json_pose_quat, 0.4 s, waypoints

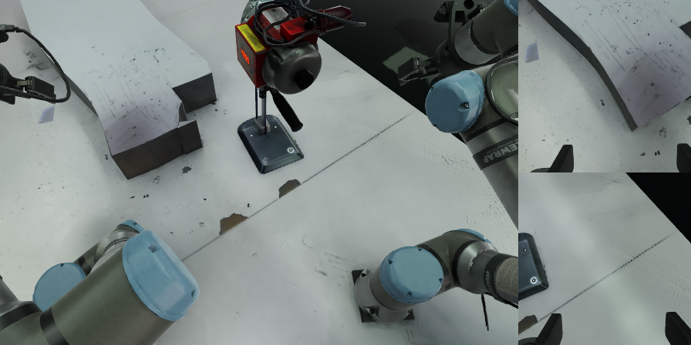R 380 -439 430, 49 1 -87, 0 -100 -2, 88. L 371 442 427, 48 0 -88, -2 -100 -1, 87. Camera -177 -43 925, 55 -2 -84, -5 -100 -1
{"right": {"position": [0.380, -0.439, 0.430], "rotation": [0.007, -0.967, 0.003, -0.253], "gripper": 0.088}, "left": {"position": [0.371, 0.442, 0.427], "rotation": [0.001, -0.969, 0.012, -0.247], "gripper": 0.087}}

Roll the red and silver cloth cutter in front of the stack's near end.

{"left": {"position": [0.389, 0.388, 0.392], "rotation": [0.060, -0.952, 0.244, -0.177], "gripper": 0.088}}
